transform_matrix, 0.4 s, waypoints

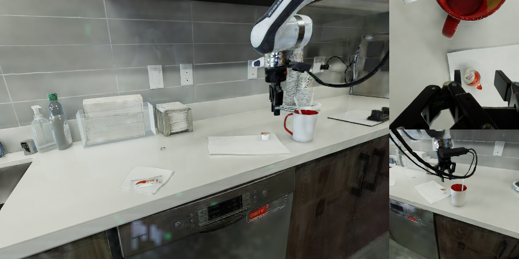R 638 -193 122, -1 -9 -100, -84 55 -4, 47. Camera 42 398 314, 88 -36 -31, -40 -92 -5
matrix: -0.548 -0.837 -0.008 0.638 -0.833 0.546 -0.088 -0.193 0.078 -0.041 -0.996 0.122; gripper: 0.047

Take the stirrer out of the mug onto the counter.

matrix: -0.853 -0.435 0.287 0.603 -0.415 0.900 0.133 -0.277 -0.316 -0.006 -0.949 0.203
